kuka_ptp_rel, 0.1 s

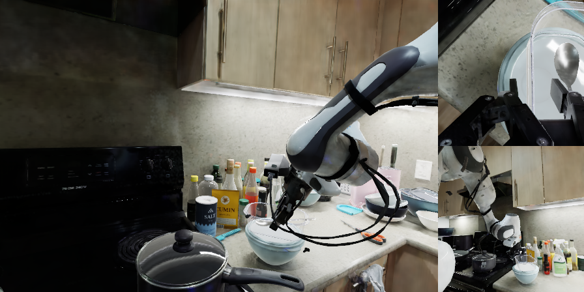R joints 24 12 -15 -128 34 164 116, 637 81 154, 41 16 -90, 66 -73 17, 42. Camera 185 519 432, 88 -47 -10, -47 -88 4

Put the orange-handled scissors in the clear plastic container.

GRIP(48.1)
